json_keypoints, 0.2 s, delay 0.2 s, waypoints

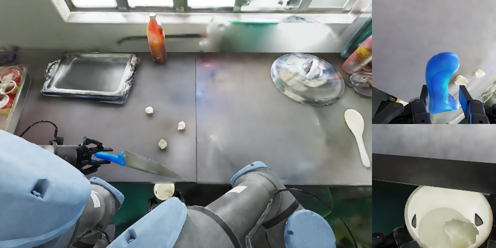R 198 58 -78, 86 10 -50, 11 -99 0, 74. L 305 249 78, 21 -71 -67, 76 -31 57, 43. Camera 40 -26 735, 49 -3 -87, -9 -100 -1
{"right": {"points": [94.8, 46.3, -17.8, 192.7, 104.8, -77.8, 203.2, 11.6, -78.1]}, "left": {"points": [279.3, 334.6, 158.3, 329.0, 239.8, 95.7, 281.2, 258.9, 60.1]}}

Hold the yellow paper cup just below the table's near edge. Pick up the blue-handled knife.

{"right": {"points": [95.1, 48.1, -17.6, 192.8, 106.7, -77.6, 203.4, 13.7, -78.3]}, "left": {"points": [304.6, 349.2, 148.9, 354.5, 261.4, 80.3, 319.0, 272.1, 55.4]}}
